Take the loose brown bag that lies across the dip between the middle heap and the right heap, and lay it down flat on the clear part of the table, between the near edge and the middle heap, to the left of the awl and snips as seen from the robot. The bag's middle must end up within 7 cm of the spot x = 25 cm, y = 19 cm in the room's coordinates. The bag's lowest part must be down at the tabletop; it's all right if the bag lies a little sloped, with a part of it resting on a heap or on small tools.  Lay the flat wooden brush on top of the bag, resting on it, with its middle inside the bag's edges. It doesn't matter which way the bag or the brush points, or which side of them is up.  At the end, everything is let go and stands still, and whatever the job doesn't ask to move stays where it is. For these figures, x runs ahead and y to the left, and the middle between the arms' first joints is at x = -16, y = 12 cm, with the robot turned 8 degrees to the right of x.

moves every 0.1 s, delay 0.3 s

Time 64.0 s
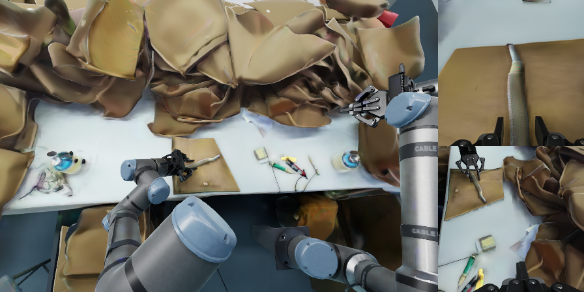C572 R603651327438577516508486599000 L479740302565573521531500405036

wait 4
L500490500
L500480500
L493460499
L485444497
L470431494
L458423492
L464439492
L459440491
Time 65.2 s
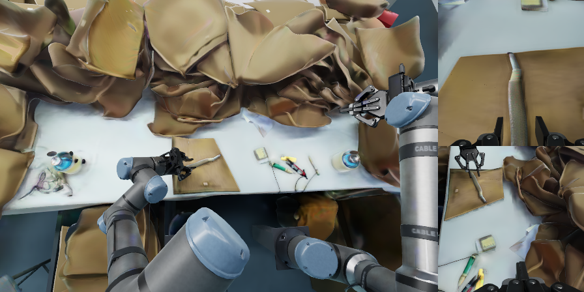C572 R603651327438577516508486599000 L477730302565573521531499405037

L455440490
L456444490
L457447491
L469461493
L479474495
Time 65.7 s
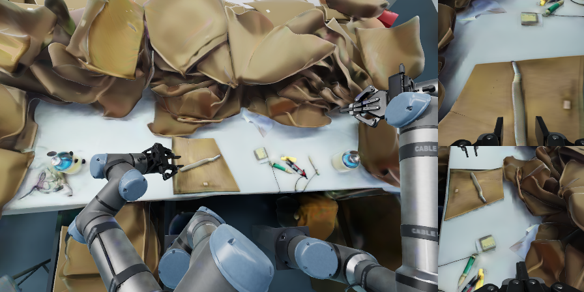C572 R603651327438577516508486599000 L465711299565573521531499405037

L488485497
L494493499
L497497499
L498498500
hold
